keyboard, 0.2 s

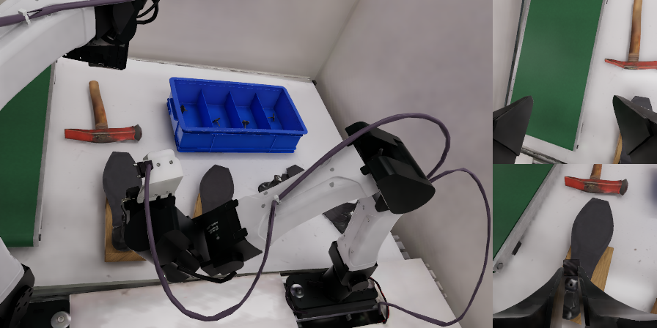R -26 578 423, -52 25 82, 85 1 53, 15. L -174 407 565, -50 57 65, 86 27 43, 87. Camera 715, 22 69 69, 95 -30 0

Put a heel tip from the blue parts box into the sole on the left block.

R> d1 f5 s3 x15
